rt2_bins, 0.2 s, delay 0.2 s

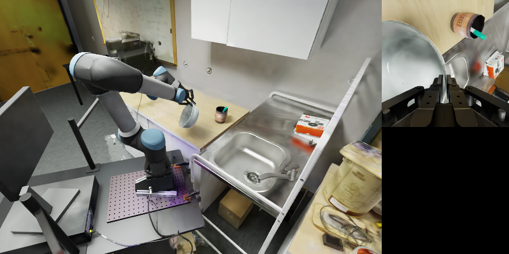R 282 265 235, 66 -18 -73, 75 17 63, 6. Camera -8 -753 833, 21 78 -60, 96 -26 0

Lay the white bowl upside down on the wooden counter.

0 93 149 129 141 92 131 254
